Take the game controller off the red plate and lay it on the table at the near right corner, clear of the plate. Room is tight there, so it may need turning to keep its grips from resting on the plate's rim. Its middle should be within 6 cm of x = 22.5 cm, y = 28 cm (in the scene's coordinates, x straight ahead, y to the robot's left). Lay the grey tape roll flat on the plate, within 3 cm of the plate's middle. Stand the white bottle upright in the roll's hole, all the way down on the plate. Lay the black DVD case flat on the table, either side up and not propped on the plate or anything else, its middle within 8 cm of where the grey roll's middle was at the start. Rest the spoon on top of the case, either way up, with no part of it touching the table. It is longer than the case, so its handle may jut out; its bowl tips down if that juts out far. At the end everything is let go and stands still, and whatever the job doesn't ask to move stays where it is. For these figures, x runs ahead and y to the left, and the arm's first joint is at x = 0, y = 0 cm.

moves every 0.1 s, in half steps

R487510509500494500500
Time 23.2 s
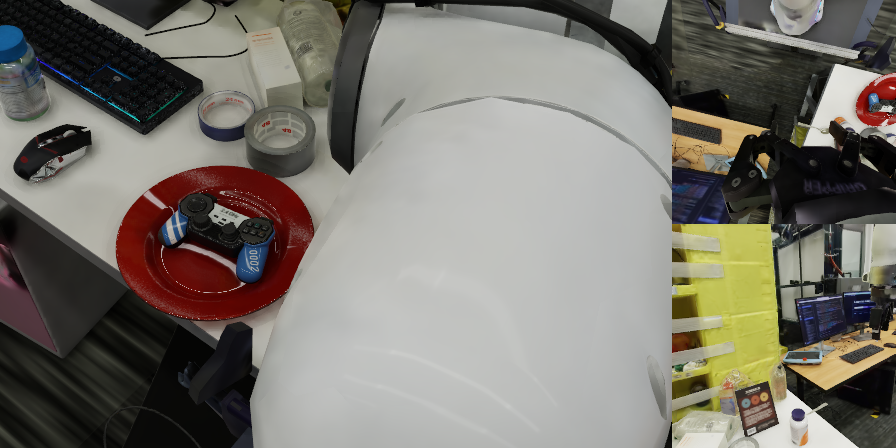C550 R555633368511599498409510541088e505562257

R475520515500488500500
R453534530498478502500
R437546541498470502500
R428552547499466504500
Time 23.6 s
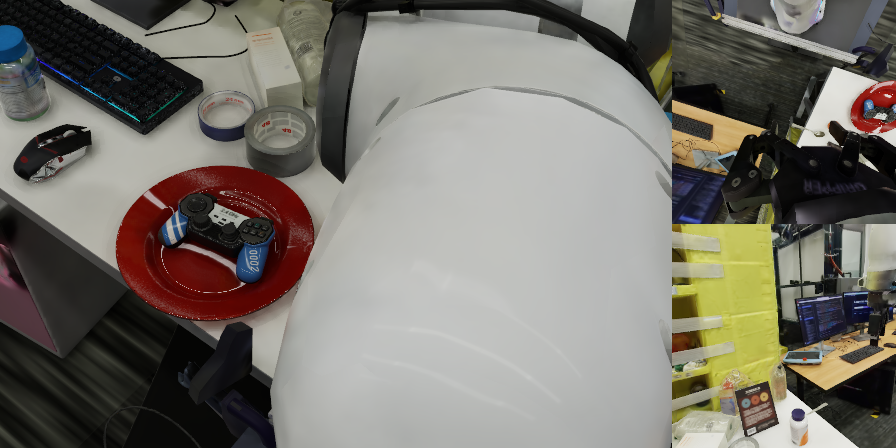C550 R549637371511599498406511532088e507561257

R424554550499464504500
R424554550499462504500
R425554552499462504500
R446540537501472504500
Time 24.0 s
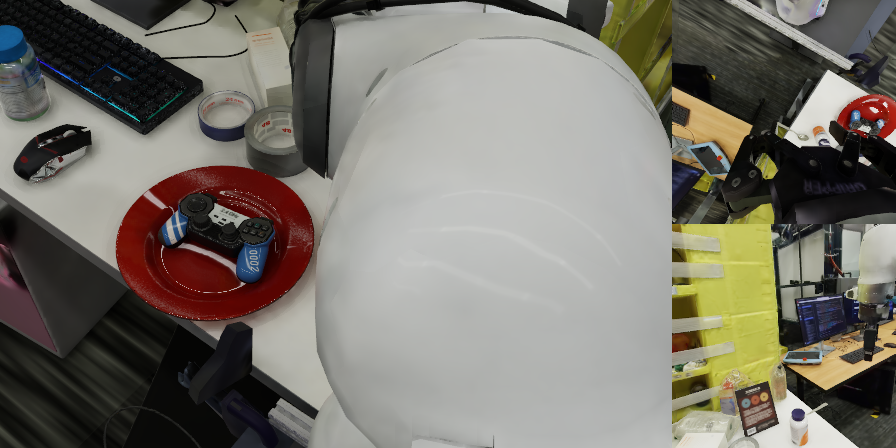C550 R538645378510599499402510515088e513557261

R446540537499472504500
R441542540501470504500
R430548547499466506500
R444538536499474504500
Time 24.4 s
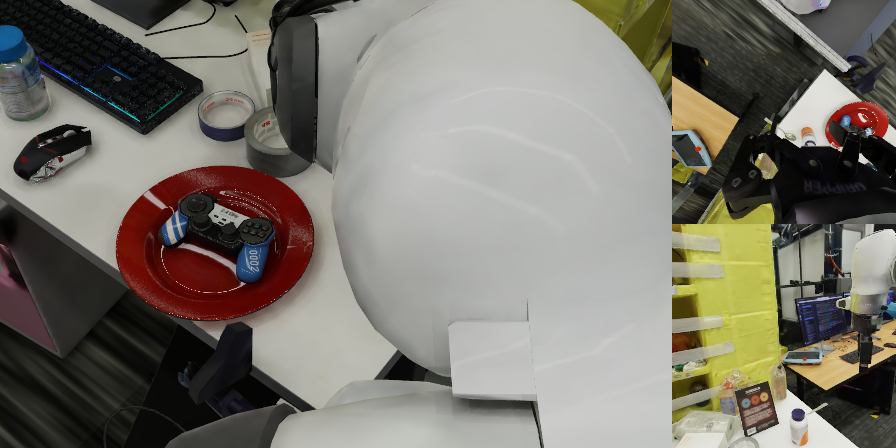C550 R530651383509600500400509500088e516553267

R442542538499474504500
R439542543499472504500
R428546549499468506500
R443534540499474506500
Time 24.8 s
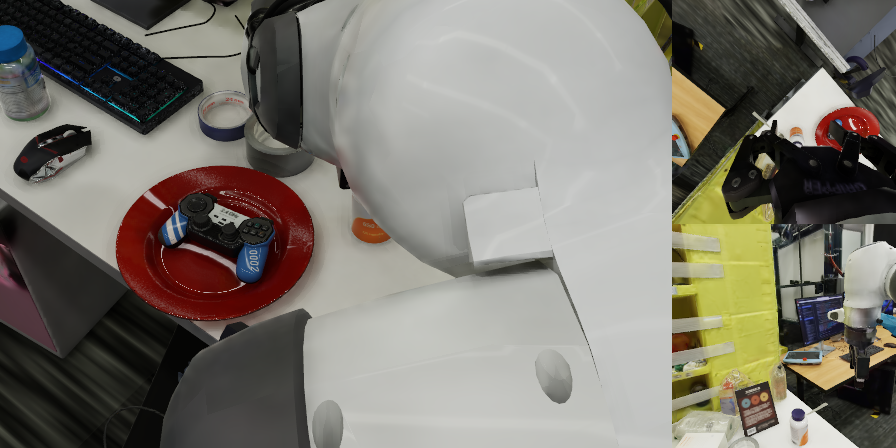C550 R523658387509600501401509487088e518549274

R439534543497474507500
R434536548497470507500
R423542554497466507500
R437534543499474504500
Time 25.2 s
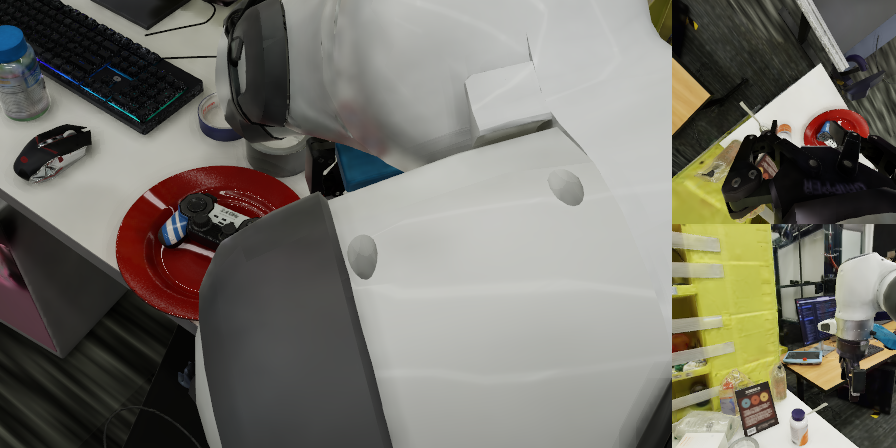C550 R515663392508600502404508473088e520546284

R436536546497474505500
R435538550497472505500
R428544555499466504500
R444534546499474504500
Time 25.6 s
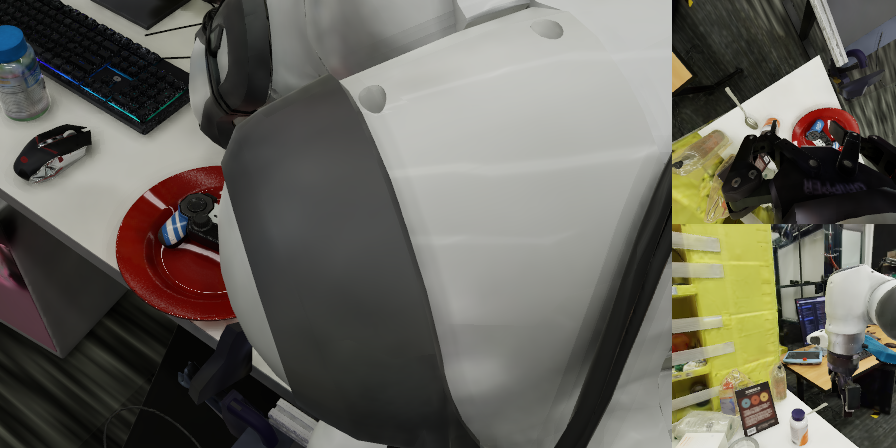C550 R506669397506600502408506461088e521545295

R442538546499472504500
R441540551498470502500
R431544555498464502500
R444534546498472502500
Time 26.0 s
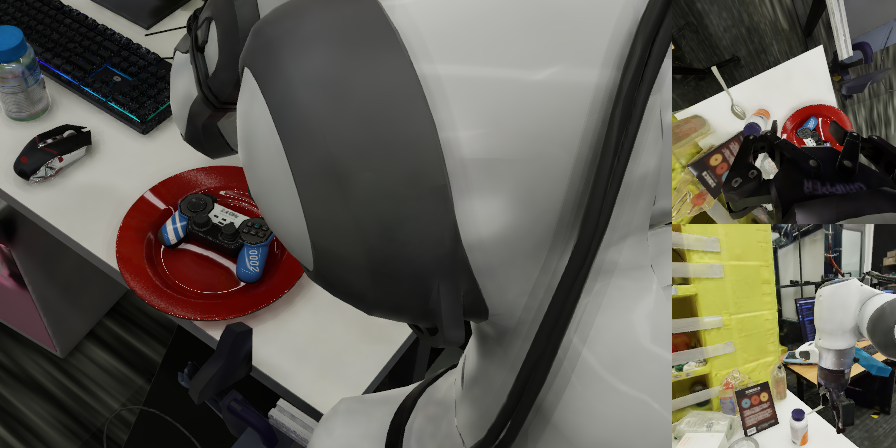C550 R498675402504600502415505448088e521544306

R440538547498472502500
R437540551498470502500
R428546557498466502500
R442536546499474504500
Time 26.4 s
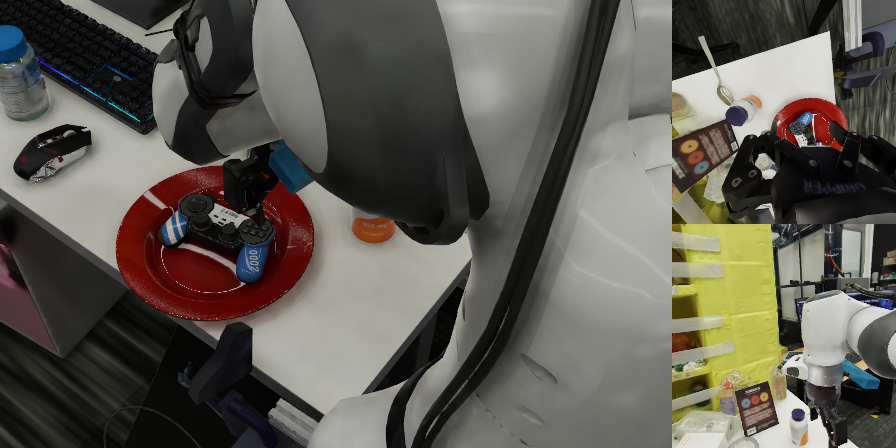C550 R489681407504600501423504437088e522546318

R438540549499472504500
R437542551499470504500
R428546557499466504500
R440536547499474504500
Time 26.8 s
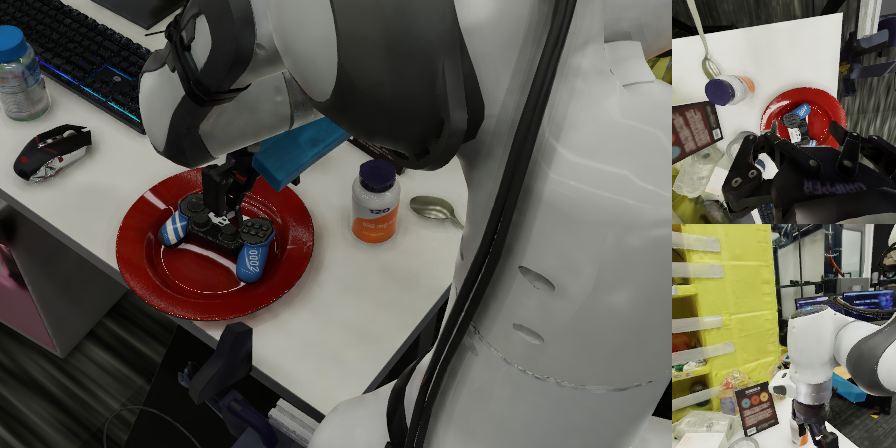C550 R481687412502600501432502427088e522549329

R442538546499474504500
R446534546500474502500
R448532545500474502500
R451528542500478502500
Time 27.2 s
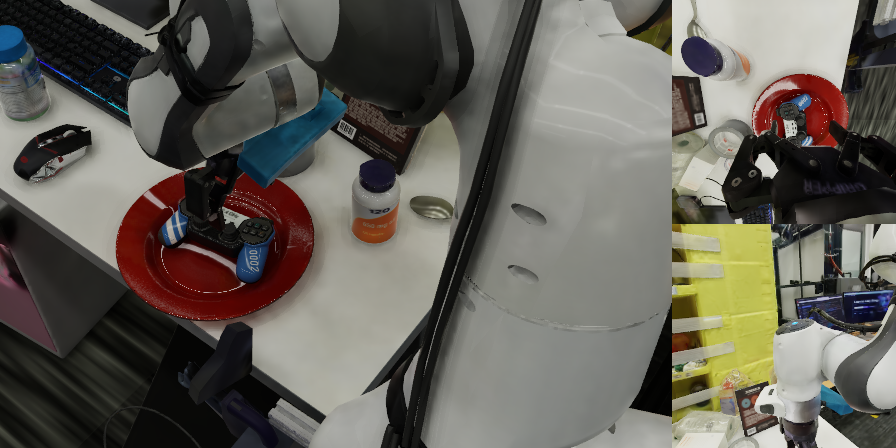C550 R474692416501600500441501419088e521553339

R457524539500482502500
R468518533500486502500
R475514529500486502500
R481512526502488502500
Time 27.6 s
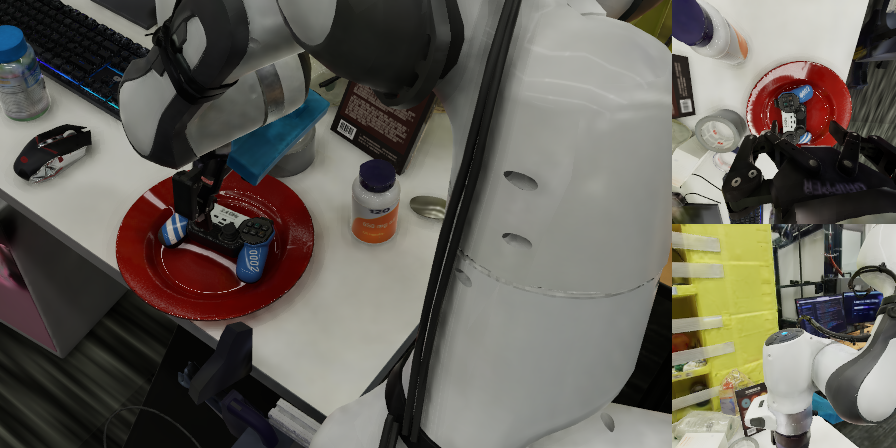C550 R470696419500600499446499416088e521556344

R483510526502488500500
R480508524502490500500
R480508524502490500500
R482508524502490500500
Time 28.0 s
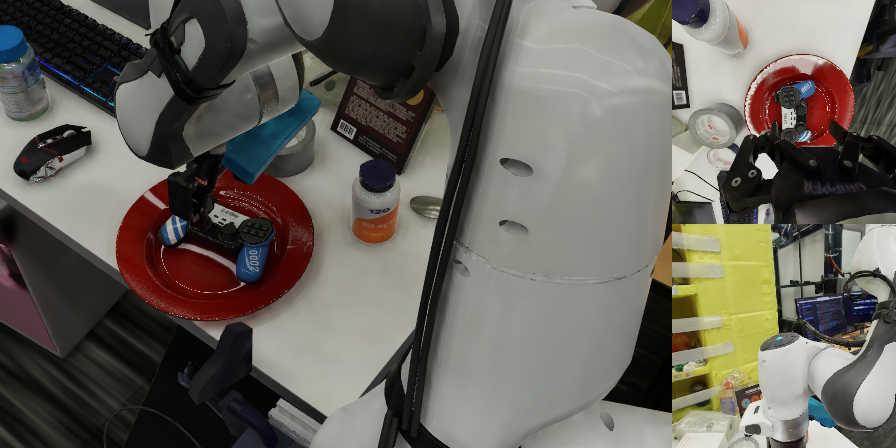C550 R467697420500600499449499414088e521558347

R488506523502492500500
R494502520502494500500
R497500517
R499498516
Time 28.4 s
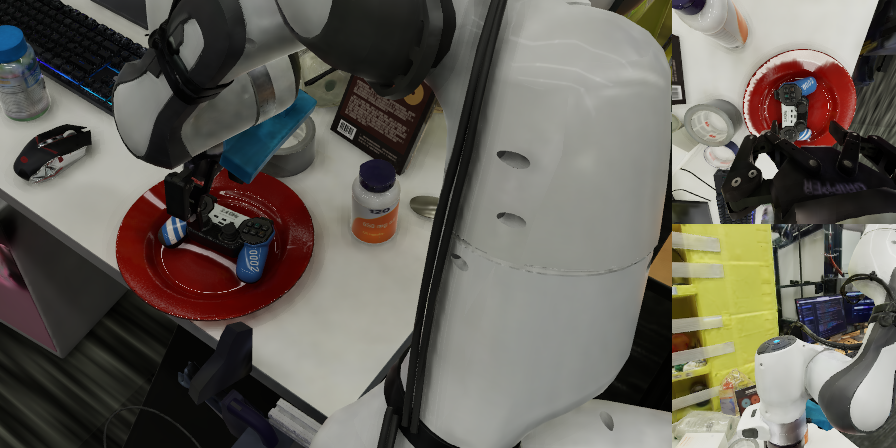C550 R466698421499600499451499413088e520559348

R501496514
R501496514
R500498512
R500500508
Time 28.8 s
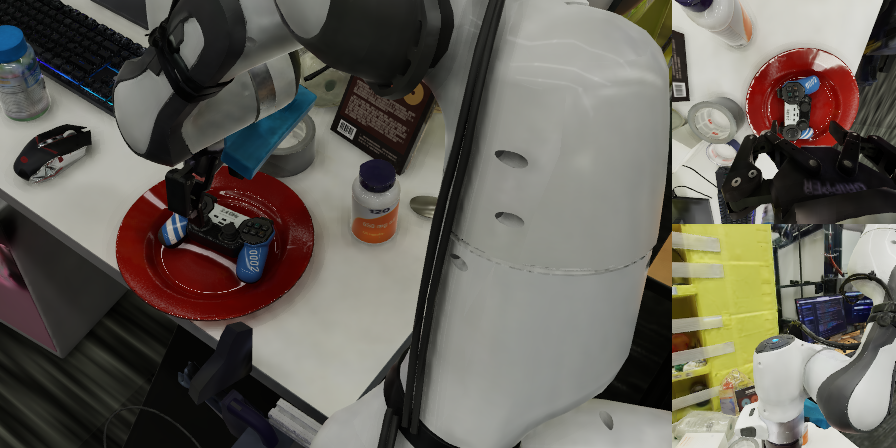C550 R466698422500600500452500412088e520559348

hold
hold
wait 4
R502514500
R500530500
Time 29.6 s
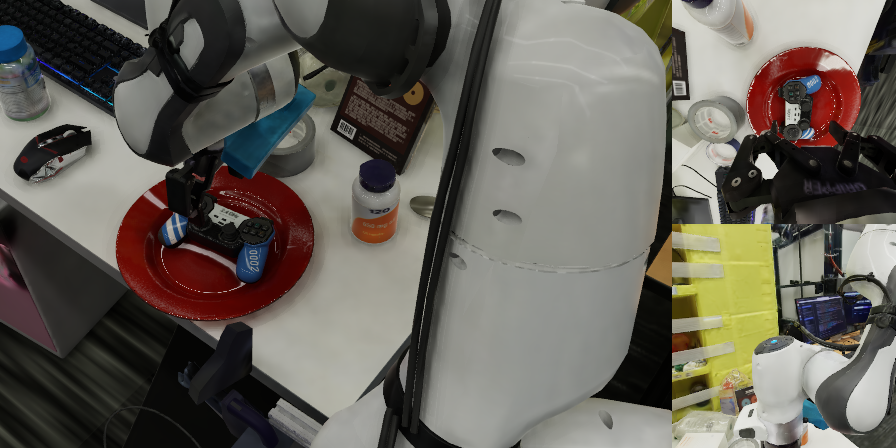C550 R466699423500600500452500412088e520560349

R500550500
R496560503
R493562504
R491554506
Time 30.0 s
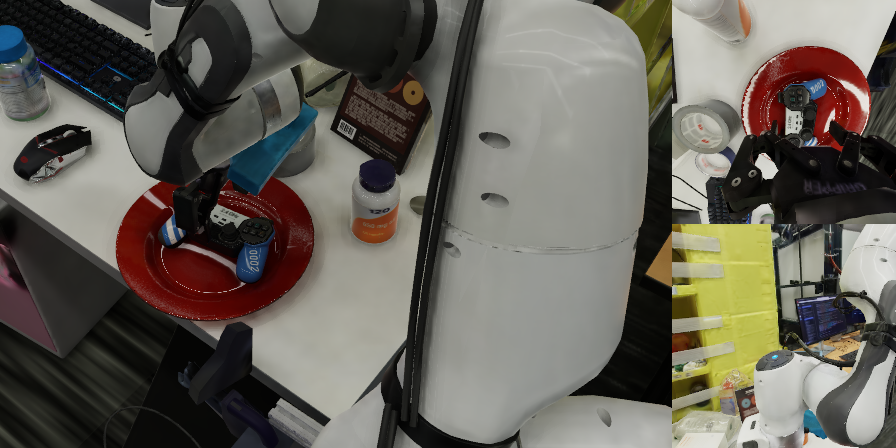C550 R467706422501600499454500411088e519563353

R489544506
R489530506
R489524506
R491520506
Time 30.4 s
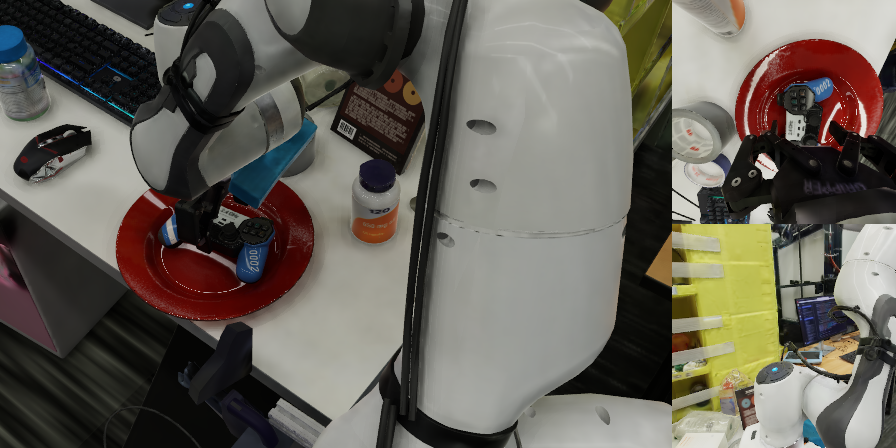C550 R467712422501600499454499411088e518566357

R491520506
R493520506
R493520504
R493516504
